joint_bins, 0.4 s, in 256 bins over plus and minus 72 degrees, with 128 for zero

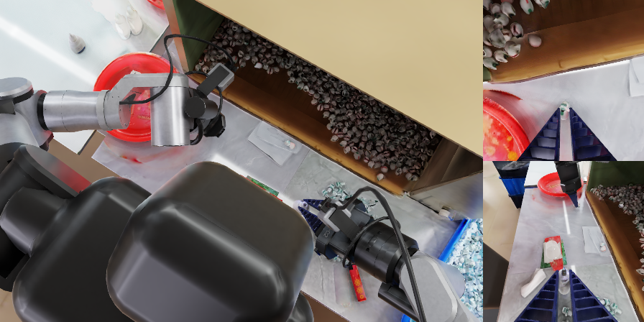R joints -19 -77 46 -122 68 -33 16, 240 -94 116, 6 83 -56, 100 -7 0, 16. L joints -20 46 -40 -124 27 86 40, 312 182 21, 33 -4 -94, -14 -99 -1, 15. Camera 87 -45 1139, 15 10 -98, 54 -84 0

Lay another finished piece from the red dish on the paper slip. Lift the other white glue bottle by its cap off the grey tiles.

128 128 128 128 128 128 128 23 103 98 118 143 123 148 119 20
